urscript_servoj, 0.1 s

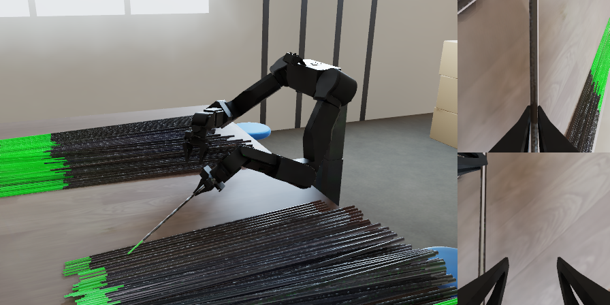R joints -55 11 60 -78 -50 -6 71, 538 40 148, 34 37 -86, 74 -67 0, 56. L joints 30 -9 -4 84 57 51 -51, 581 227 98, 69 -26 -67, 52 -47 72, 8. Camera 987 1688 805, -32 -88 -34, -94 34 0
servoj([-0.9614, 0.1967, 1.0477, -1.3654, -0.8754, -0.1088, 1.2409]) # right
rq_move(113) # right
servoj([0.5165, -0.1653, -0.0774, 1.4647, 0.9975, 0.8988, -0.8935]) # left
rq_move(235) # left

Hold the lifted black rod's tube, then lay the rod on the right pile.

servoj([-0.9866, 0.1273, 1.0682, -1.3228, -0.8800, -0.0768, 1.2426]) # right
servoj([0.4951, -0.1184, -0.0299, 1.5035, 1.0106, 0.8969, -0.8544]) # left
rq_move(255) # left
